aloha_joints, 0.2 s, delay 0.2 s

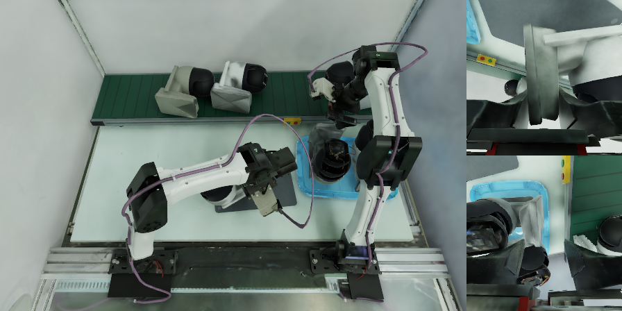R joints -4 119 125 -88 -20 -88, 416 -308 197, 16 33 -93, 99 -10 13, 76. L joints -66 111 98 -69 -22 88, 248 -17 158, 40 3 -92, -43 89 -16, 42. Camera -175 8 951, 51 2 -86, 1 -100 -2
[-1.156, 1.937, 1.711, -1.206, -0.386, 1.533, 0.49, -0.077, 2.068, 2.179, -1.544, -0.347, -1.531, 0.88]

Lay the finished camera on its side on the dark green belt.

[-1.147, 1.826, 1.647, -1.184, -0.475, 1.469, 0.00, -0.077, 2.068, 2.179, -1.544, -0.347, -1.531, 0.88]
